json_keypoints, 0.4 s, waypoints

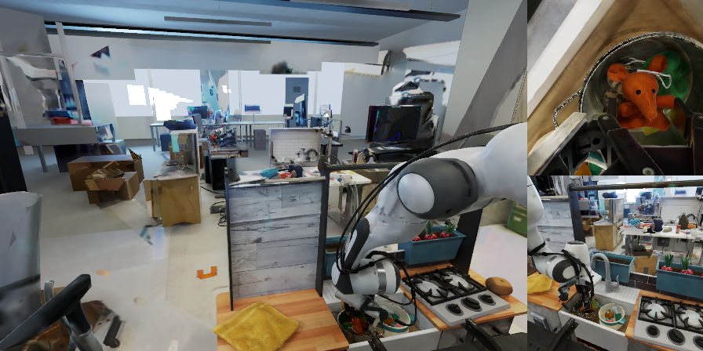R 588 36 -38, 0 0 -100, 74 68 0, 55. Camera -41 463 711, 95 -13 -28, -14 -99 0
{"arm": {"points": [588.0, 36.1, 82.4, 560.1, 10.5, -37.5, 615.2, 61.1, -37.7]}}

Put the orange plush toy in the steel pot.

{"arm": {"points": [588.1, 39.0, 129.3, 561.5, 13.2, 9.3, 614.5, 64.5, 9.2]}}
